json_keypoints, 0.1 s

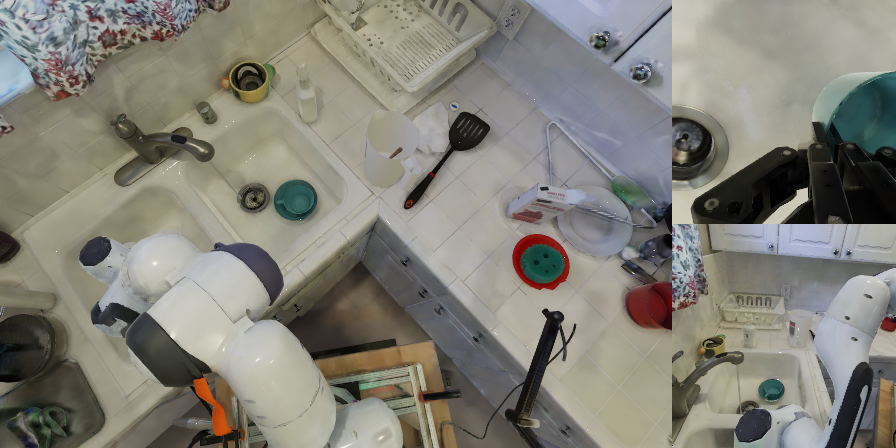R 369 455 -73, -17 9 -98, -85 49 20, 5. Camera 198 -41 1003, 28 -5 -96, -15 -99 0
{"arm": {"points": [390.3, 444.2, 44.6, 380.1, 449.2, -75.5, 358.7, 461.6, -70.5]}}

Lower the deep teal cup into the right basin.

{"arm": {"points": [398.6, 418.3, 143.6, 388.6, 424.3, 23.7, 371.3, 434.0, 27.3]}}
